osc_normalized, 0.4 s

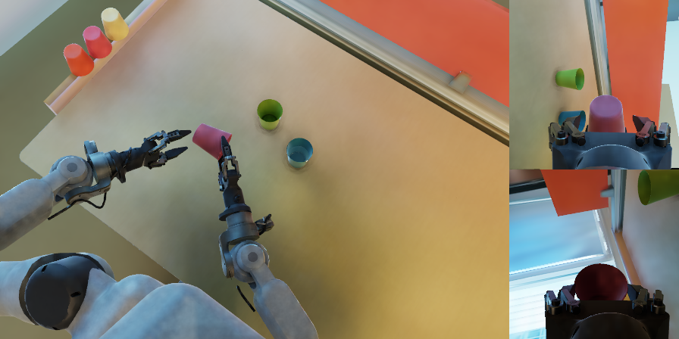R 431 269 226, 66 75 -5, -17 9 -98, 75. L 385 343 245, 86 -42 -28, 27 -10 96, 80. Camera 117 -59 1322, 27 19 -94, 58 -81 0

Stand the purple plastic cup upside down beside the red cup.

[-0.005, 0.020, 0.004, 0.022, 0.002, 0.010, -0.28, -0.004, -0.017, 0.000, -0.025, -0.005, 0.003, -0.79]
